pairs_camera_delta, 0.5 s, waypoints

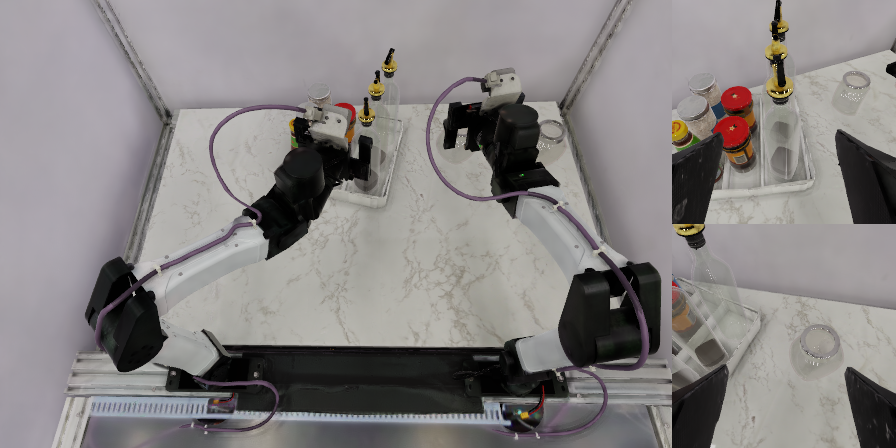R 271 -215 892, -15 -74 65, 99 -17 3, 85. L 20 -162 817, 37 -81 46, 93 31 -21, 83. Camera 949, -5 -50 -87

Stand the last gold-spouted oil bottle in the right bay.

done
